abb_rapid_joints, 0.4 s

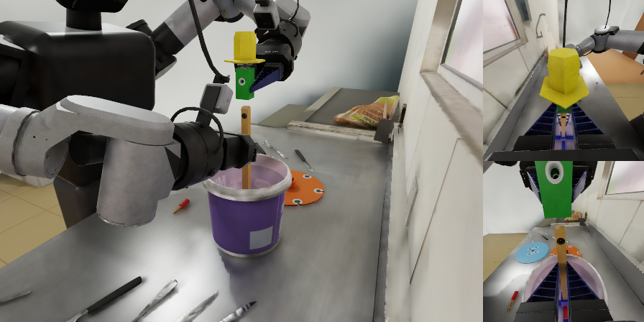R joints -82 -66 80 -83 1 -52 -12, 430 -2 222, -1 98 -18, 100 1 1, 14. L joints 44 155 42 -88 41 -59 22, 428 -1 334, 2 -96 -27, -100 -2 0, 26. Camera 666 -477 424, -42 81 -41, 89 46 0
T_ROB_R: MoveAbsJ [-81.5,-65.6,79.7,-82.9,0.8,-52.1,-11.5], vmax, fine, tool0;
T_ROB_R: g_MoveTo 13.8;
T_ROB_L: MoveAbsJ [44.4,155.2,41.5,-87.9,41.0,-58.9,22.5], vmax, fine, tool0;
T_ROB_L: g_MoveTo 25.9;

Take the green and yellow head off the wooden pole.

T_ROB_R: g_MoveTo 0.0;
T_ROB_L: MoveAbsJ [44.1,154.1,41.5,-88.2,39.9,-60.4,23.3], vmax, fine, tool0;
T_ROB_L: g_MoveTo 0.0;
